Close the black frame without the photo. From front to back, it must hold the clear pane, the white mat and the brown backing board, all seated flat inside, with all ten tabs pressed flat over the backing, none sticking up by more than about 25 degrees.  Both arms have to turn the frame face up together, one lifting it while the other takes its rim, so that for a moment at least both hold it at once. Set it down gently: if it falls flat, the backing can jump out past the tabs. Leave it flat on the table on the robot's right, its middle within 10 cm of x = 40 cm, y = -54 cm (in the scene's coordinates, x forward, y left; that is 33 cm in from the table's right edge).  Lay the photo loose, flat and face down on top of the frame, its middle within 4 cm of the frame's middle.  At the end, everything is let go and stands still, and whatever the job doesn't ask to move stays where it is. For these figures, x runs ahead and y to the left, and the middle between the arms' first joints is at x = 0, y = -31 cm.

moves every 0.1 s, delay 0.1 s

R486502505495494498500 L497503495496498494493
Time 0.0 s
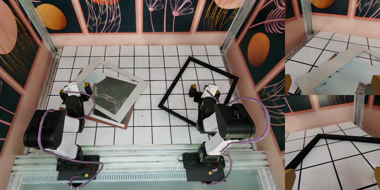C560 R586711384521514597597507478093 L413707383472513595596497528093

R471503510490489496500 L495506491491496487493
R474500510491490496500 L496504491492497488495
R466494515492487495500 L493504491491495484492
R464497516489485494500 L491510491488493481492
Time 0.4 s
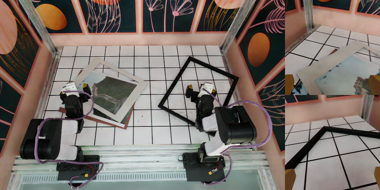C560 R580714386514523596599503485093 L412708380472522593595490531084

R469499513491487495500 L493508493491494484500
R466497513490485494495 L493505492491493483493
R462499512488484494495 L493508490489491481493
R467495511492486495500 L493503493492492485500
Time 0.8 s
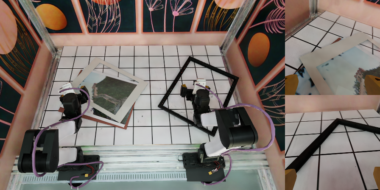C560 R571717390503535594600497498089 L411712377471537588590480538074

R464493513492485495500 L493500492493491484492
R462496512490483495500 L493504490491490482493
R468493511492486496500 L493501492493491485500
R464495512491484496495 L493498492493489484493
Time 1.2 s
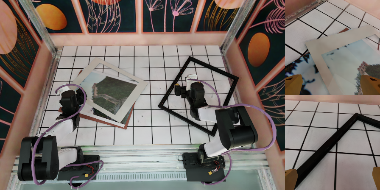C560 R560715395491542590599494513089 L409714374470549582583472547067

R461504510488483495495 L493500489492488482493
R466504509490485495500 L494498492494490485500
R462504509489483496500 L493498490494488485493
R461506509487482495500 L494500489492487484493
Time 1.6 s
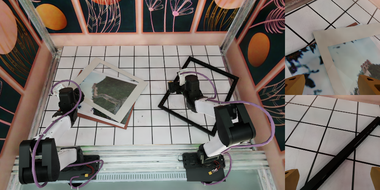C560 R551716398481551584596492526084 L408716371471560574574465557058

R466504509490485496500 L494497491494489487500
R462503508489483496500 L493497491494487486493
R460505506488481496500 L494501488492486484493
R465504507490484497500 L494500490494488487500
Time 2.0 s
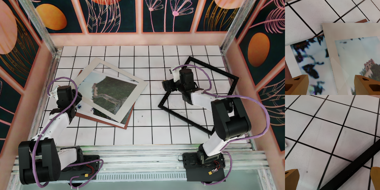C560 R541717402472561574591492541084 L406717369472569567563461567048

R462503506489482498494 L494501490493486486493
R460506505487481497494 L494505488491485485494
R465504505489484498500 L495503490492487487500
R461504504489482498500 L494502489492486487493
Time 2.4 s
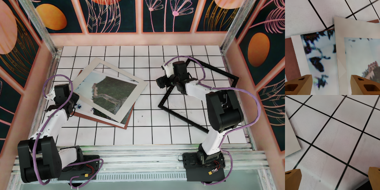C560 R531718407463568564584495555079 L404718366473577558549459577043

R459506502487480498500 L495503487491484486493
R464505503489483498500 L495502489492486488500
R461506501488482498500 L495502488491485488494
R460507498486481498500 L495503486490484487494
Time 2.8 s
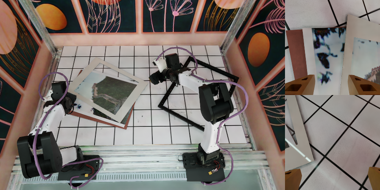C560 R521719410456573551575499566079 L403720364476583550535460585034

R465506500488483499500 L495502488491486489500
R463507498486482499494 L495503487491484489493
R461509496484480499494 L496504485490483488494
R464507497486483499500 L495502487491485489500
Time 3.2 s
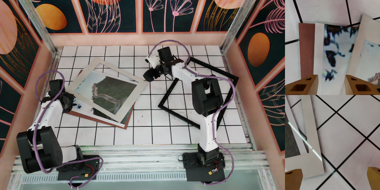C560 R510719416450578538564504576073 L402721362479589540519464591026

R463512492485482499500 L495502486490483489494
R464516487482481498500 L495503484489481488494
R467524487483482497500 L495504482487478486490
R476535478484484496500 L495505480486477486493
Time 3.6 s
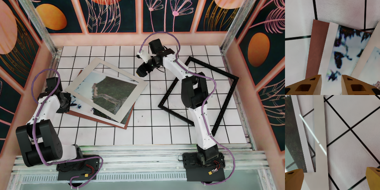C560 R497720422445580525552510585073 L400723360483594530501470595018

R489544467484488493500 L496505479485476486492
R494543469486490493500 L497505477484476486495
R496530477490493495500 L497505476484476486494
R496520483493494497500 L498504476483476487500
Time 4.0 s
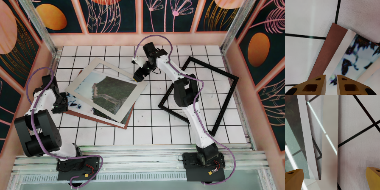C560 R495733415449585510546517587073 L397725357490598517477481596007

R497513487495495497500 L500509477484478488494
R497510489496496498500 L501514479486481490500
R497511489495496497500 L503519481489486492500
R498512488495497497500 L503519484491491495500
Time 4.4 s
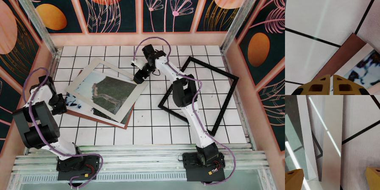C560 R495735415450586508544517588073 L396729354497600506460493591000

R498512489495497497500 L504518486493494496500
R498512488495497497500 L503519487494496497500
R499511488495497497500 L502514490496496498500
R499510489496497497500 L501512491496496498500
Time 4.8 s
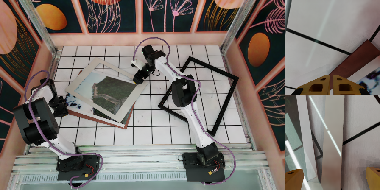C560 R495736414450587507544518588073 L397733353499600503458497591000

R498508490496497498500 L501511492497497499500
R498507491497498498500 L501511491496497498500
R498507491496498498500 L501511490496497498500
R498507491496498498500 L501510490496497498500
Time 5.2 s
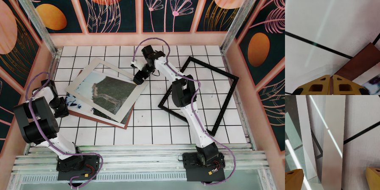C560 R495737414451587507544518588073 L397735353499600504457496590000

R499506491497498498500 L502511489495497498500
R500506492497498498500 L502511489495497498500
R501506493497499498500 L502509489495497498500
R502506494497500499500 L502507489496497499500
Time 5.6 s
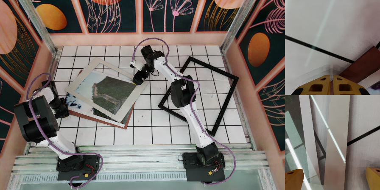C560 R494737413451587505542518589073 L397737353499600503457497590000

R502506495 L502505490496497499500
R502506496 L502505490496497499500
R502506496 L502504490496498499500
R502506496 L502504490495498498500
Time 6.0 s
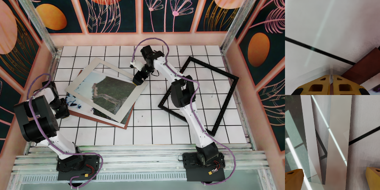C560 R494737413451587505542518589073 L397738353499600503457497590000

R502506496 L502503491496498499500
R502506496 L501502492496498499500
R502506496 L501501492496499499500
R502506496 L501501492496499499500
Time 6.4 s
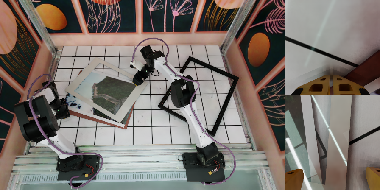C560 R494737413451587505542518589073 L397738352500600503455497589000

R500506491497500498500 L501501494497500499500
R499506487496499497500 L502501496
R498506482495498496500 L502500498
R497506478495497495500 L502500499498500499500
R496506474494497494500 L502500501
R497505471493497494500 L502500503
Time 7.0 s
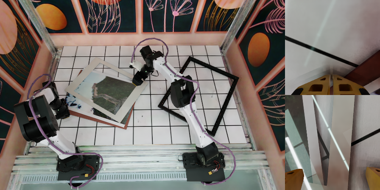C560 R493737412452588505540517590073 L397738352500600503455497589000

R498505470492497494500 L503500505499500499500
R500505470492498493500 L503499506
R501505470491498493500 L502499508
R502505469491498493500 L502499509501501499500
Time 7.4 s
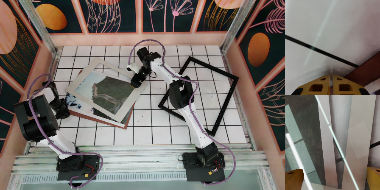C560 R490737408455589502538517591073 L397738352500600502453498588000

R502504468491498493500 L503499511
R502504466490498492500 L503499511
R503504465490498491500 L504499513502502499500
R504504466490499491500 L504498513502503500500
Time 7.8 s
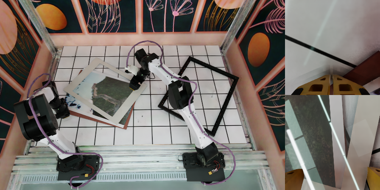C560 R489737404458591500536517592073 L397738353500600502453499588000

R507504465489500489500 L505498513502503500500
R509504464488502488500 L505499512502503499500
R511504464488503486500 L505499513502503499500
R513503463487503485500 L505499513502502499500
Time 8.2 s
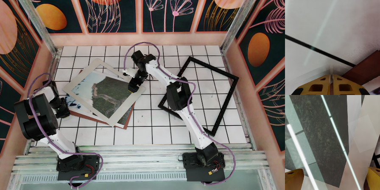C560 R488737400463593498535516592073 L397738353500600501453499588000

R513503459486504484500 L505499513502502499500
R512502458485503485500 L506498513503503499500
R510502461487504486500 L506499513503503499500
R508502462487504488500 L506499514503503499500
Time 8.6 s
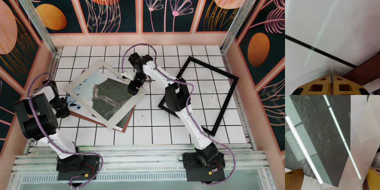C560 R490737393474596493539517590073 L397738353500600500452499588000

R506502465489505489500 L506499514503503499500
R505502464488505490500 L507499514503503499500
R505502460487505490500 L507499514503503499500
R505501457486505490500 L507499514503503498500
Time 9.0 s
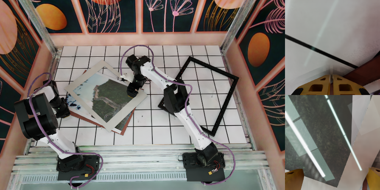C560 R491737390481598493543515589073 L397738353499600500452500588000

R504501455486505490500 L507499514503503498500
R504501453485505491500 L507499514503503498500
R503501452486506493500 L507499513503503498500
R501500452486507495500 L507500509503502497500
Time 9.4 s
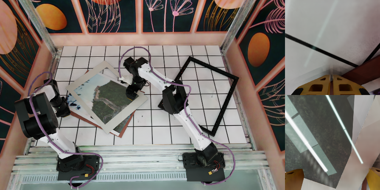C560 R492738385487599492548513587073 L397738355499600500454499589000

R499500453487508497500 L507501507503502497500
R495500459490509499500 L506502505502501497500
R494500468491507501500 L504502504
R500500500500500500500 L500500500500500500500
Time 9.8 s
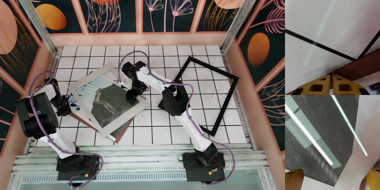C560 R493738377492599487552515584073 L398738356500600502454498589000

R500500500
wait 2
R496500489496502501500 L501501501
R492500478492504502500 L502502502501501499500
R491500473492506503500 L502502502
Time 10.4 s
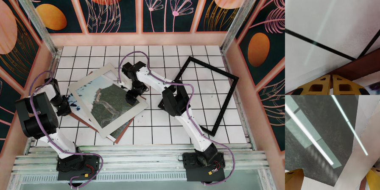C560 R493738377492599488553515584073 L398738356500600502454498589000

R490500468492508503500 L502502501
R489500464492508503500 L502502500
R488500465493509503500 L501502499
R486500467493509504500 L500502498
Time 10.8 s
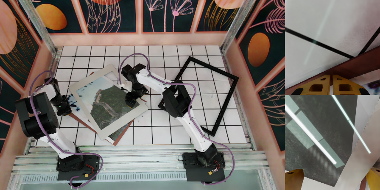C560 R493738372492599487558515580073 L398738357501600503454498589000

R485500468494509504500 L500502497
R484500469494509505500 L500503496
R500500500500500500500 L500500500500500500500
R500500500
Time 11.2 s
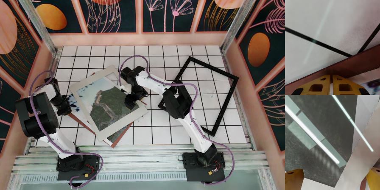C560 R493738369493599488561514578073 L399738357501600504454497589000

R499500503
R499500503
R499500503
R498500503
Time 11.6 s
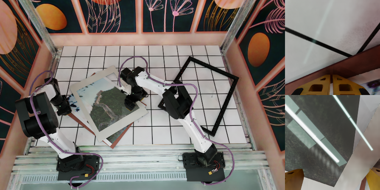C560 R493738369494599487560514579073 L399738357501600504454497589000

R491499490498505504500 L500501497
R483499477496510507500 L499502495499501500500
R481499474495511508500 L499503494
R480499470495511508500 L499503494
R479498469494510507500 L499503493
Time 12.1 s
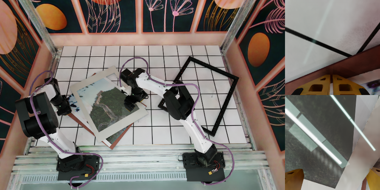C560 R492738367492599489566513574073 L398738357501600504454497589000

R478498468495509507500 L498503492
R477498467494508507500 L498503492498501500500
R476498466494508508500 L498503491
R475498467495508508500 L498503491
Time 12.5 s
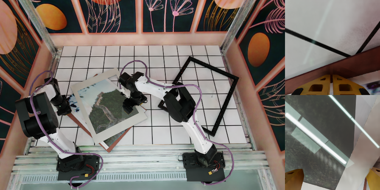C560 R491738362492599490571512569073 L398738357501600504455497589000

R475498468495509509500 L498503490
R474497468495508509500 L498503489
R472497469495508510500 L498503489497501499500
R471497469494508510500 L498503488497501499500
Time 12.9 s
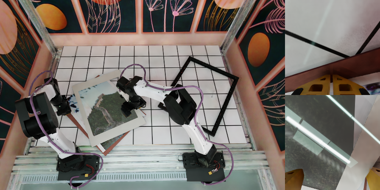C560 R490738357493599492576511564073 L398738357501600504455497589000

R470497469495508510500 L498503488497500499500
R469497469495508511500 L498503488497501498500
R468497469496508511500 L498503487497501498500
R467497470496508511500 L498503487497501498500
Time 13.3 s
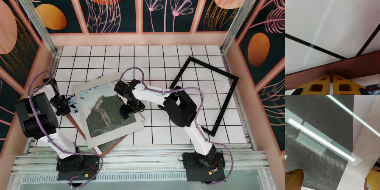C560 R488738351493599492581511558073 L397738357501600504455497589000

R466496472496508512500 L499503486497501498500
R465496473497508512500 L499503486496501498500
R465496474498508512500 L499503486496501498500
R464496475498507512500 L500504485496501498500
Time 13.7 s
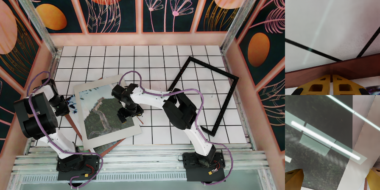C560 R485738346493599492585511551073 L396738356501600504454496589000

R466496479498505512500 L501504486496501498500
R468496484498504513500 L502503486496501498500
R500500500500500500500 L500500500500500500500
R500500500
